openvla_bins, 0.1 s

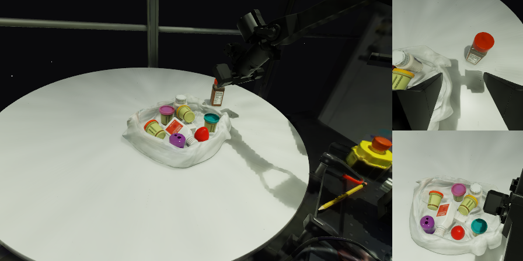R 105 -159 704, -43 33 84, 81 -27 52, 64. Camera 398, 12 -81 -58

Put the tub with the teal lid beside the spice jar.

123 141 113 121 124 118 191
